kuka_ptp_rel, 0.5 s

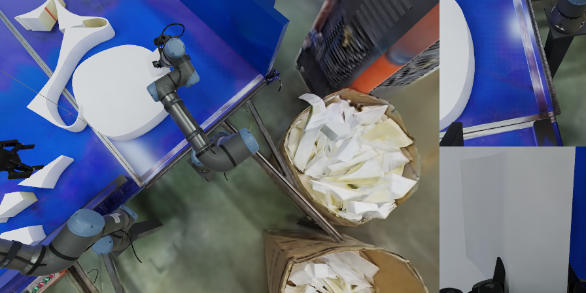R joints -97 -69 -100 -70 96 15, 436 -510 467, 51 4 -86, -30 -93 -22, 36. L joints -78 -87 -43 -154 58 116, 320 142 656, -9 -55 -83, -98 18 -1, 88. Camera -279 -241 1481, 18 -17 -97, -68 -73 0

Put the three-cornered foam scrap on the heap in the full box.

R: PTP_REL {A1 -19.07, A2 -0.27, A3 -2.20, A4 -4.47, A5 -11.38, A6 17.31}
R: GRIP(0.3)
L: GRIP(87.5)
